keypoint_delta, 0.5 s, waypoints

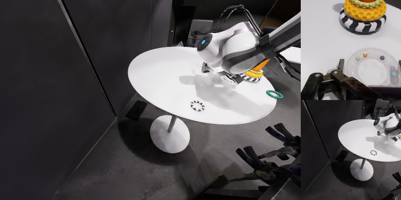R 497 314 478, 81 57 13, 19 -3 -98, 84. Camera 329, 1 73 69, 100 -1 0

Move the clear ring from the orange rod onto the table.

R499502501507495468493502546
